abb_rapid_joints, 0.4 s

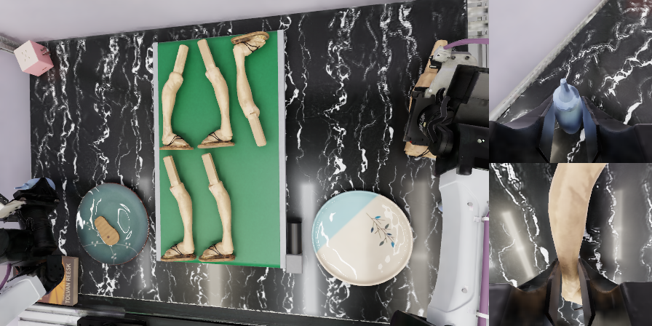R joints -13 140 123 -51 -1 -5, 517 -416 42, 36 -5 -93, -13 -99 0, 20. L joints 18 106 31 59 -17 -4, 393 489 58, 78 57 -27, 59 -81 -2, 29. Camera 453 -198 705, -1 20 -98, -1 -98 -20
T_ROB_R: MoveAbsJ [-12.5,140.2,122.6,-51.5,-1.5,-5.0], vmax, fine, tool0;
T_ROB_R: g_MoveTo 20.4;
T_ROB_L: MoveAbsJ [18.1,106.5,30.8,59.1,-17.0,-4.2], vmax, fine, tool0;
T_ROB_L: g_MoveTo 29.4;

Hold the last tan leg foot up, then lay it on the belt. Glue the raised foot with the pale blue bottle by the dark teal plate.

T_ROB_R: MoveAbsJ [-8.4,135.7,132.0,-71.9,-3.8,11.2], vmax, fine, tool0;
T_ROB_R: g_MoveTo 0.0;
T_ROB_L: MoveAbsJ [9.6,84.2,26.6,45.6,-22.9,11.4], vmax, fine, tool0;
T_ROB_L: g_MoveTo 0.0;
